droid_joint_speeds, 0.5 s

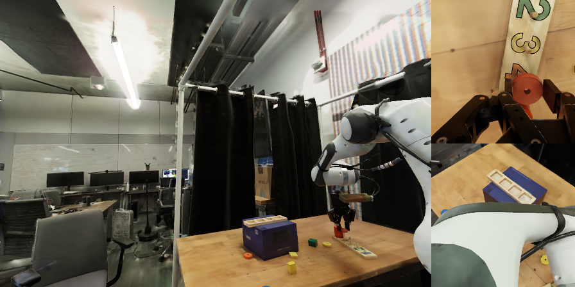R joints -30 24 -10 -103 5 128 -24, 508 -406 69, 0 -1 -100, 32 95 0, 36. Camera -67 520 395, 90 -41 14, -41 -91 -4

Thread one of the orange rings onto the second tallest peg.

[0.00, 0.00, 0.00, 0.00, 0.00, 0.00, 0.00, 1.00]
